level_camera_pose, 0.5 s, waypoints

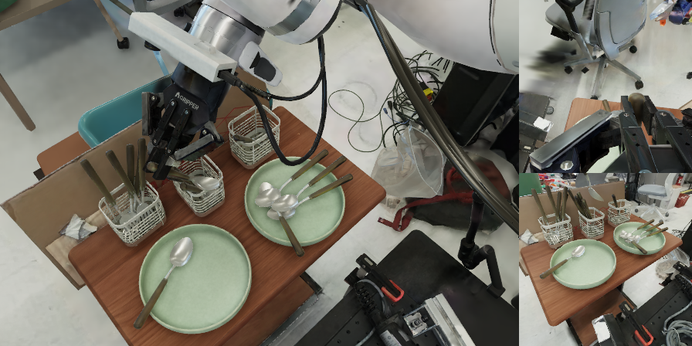R -140 494 333, -49 62 -62, -77 3 63, 15. Camera 822, 0 84 55, 100 0 0
R465624333451562438423503563015

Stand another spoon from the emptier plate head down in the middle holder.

R468618356431534436431500573000
